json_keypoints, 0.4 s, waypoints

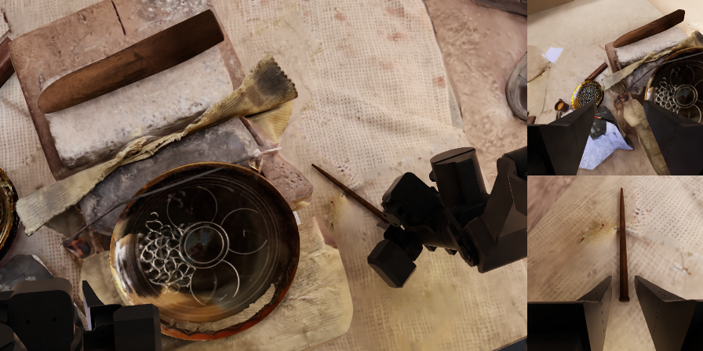R 292 -183 10, 45 33 -83, 50 -86 -7, 25. L 277 231 419, 76 -11 -65, -27 -95 -15, 56. Camera 93 97 1193, 27 -11 -96, -38 -92 0
{"right": {"points": [238.6, -223.0, 109.8, 280.9, -163.7, 11.8, 303.7, -202.9, 8.4]}, "left": {"points": [186.7, 244.5, 496.3, 267.2, 195.4, 412.9, 287.6, 267.4, 424.6]}}

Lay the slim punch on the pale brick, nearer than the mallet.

{"right": {"points": [238.5, -223.0, 109.8, 287.2, -174.7, 10.8, 297.2, -191.9, 9.3]}, "left": {"points": [186.8, 244.6, 496.3, 267.3, 195.6, 413.0, 287.7, 267.6, 424.8]}}
